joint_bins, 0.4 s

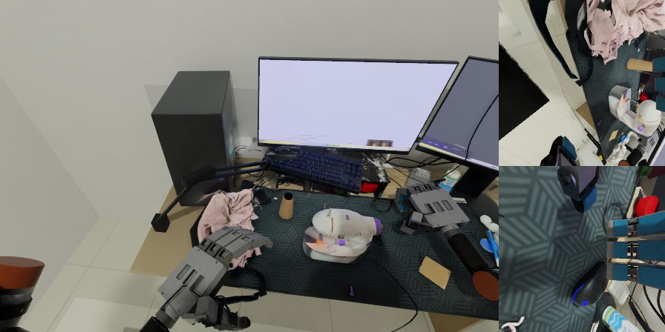R joints 132 -48 4 51 -93 -52 -19, 633 -527 55, 22 -14 -97, -85 45 -26, 32, tips -99 -65 136, -98 -109 135, -71 -125 130, -46 -141 127. L joints -121 -86 13 105 70 -70 72, 344 23 155, 0 -42 -91, 99 -10 5, 145, tips -105 36 147, -158 206 126, -127 222 126, -95 235 127. Torso joints 525. Base. Camera 128 1 744, 75 1 -66, 0 -100 -1

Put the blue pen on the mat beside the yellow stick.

103 152 155 141 148 114 100 61 128 128 128 128 128 128 128 128 128 128 128 128 128 128 128 128 128 128 128 254 128 128 128 128 128 128 128 128 128 128 128 128 128 128 128 126
